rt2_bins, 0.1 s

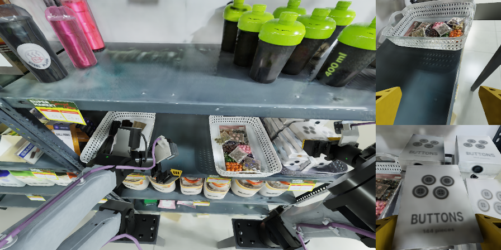R 276 -448 152, 86 12 -49, 13 -99 0, 87. L 199 80 115, 34 -80 -49, -94 -31 -15, 93. Camera -57 27 584, 67 2 -74, 4 -100 0

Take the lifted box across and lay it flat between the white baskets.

0 127 128 134 129 123 128 128 128 128 128 128 128 128 1
